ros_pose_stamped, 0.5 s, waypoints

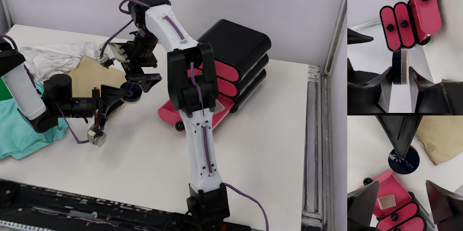R 337 -45 187, -5 40 -91, 77 60 22, 84. L 317 -4 123, 35 -93 -13, 15 19 -97, 26. Camera -659 -363 1048, 70 15 -70, 21 -98 0
right_pose: {position: {x: 0.3370, y: -0.0446, z: 0.1873}, orientation: {x: -0.411, y: -0.888, z: -0.175, w: 0.111}}
right_gripper: {position: 0.0843}
left_pose: {position: {x: 0.3167, y: -0.0040, z: 0.1234}, orientation: {x: -0.056, y: 0.748, z: -0.635, w: 0.184}}
left_gripper: {position: 0.0258}

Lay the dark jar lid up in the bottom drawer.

right_pose: {position: {x: 0.3482, y: -0.0250, z: 0.1389}, orientation: {x: -0.412, y: -0.886, z: -0.183, w: 0.110}}
left_pose: {position: {x: 0.3167, y: -0.0040, z: 0.1232}, orientation: {x: -0.056, y: 0.749, z: -0.635, w: 0.183}}
left_gripper: {position: 0.0104}
